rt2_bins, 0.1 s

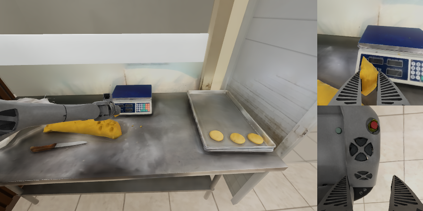R -23 -230 -401, -2 0 -100, 0 -100 0, 119. L 776 325 91, 79 14 -60, 18 -98 1, 44. Base. Camera 56 23 647, 81 -1 -59, -1 -100 0

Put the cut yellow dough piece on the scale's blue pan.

0 128 128 128 128 128 128 2 129 134 130 129 136 127 160 128 128 128
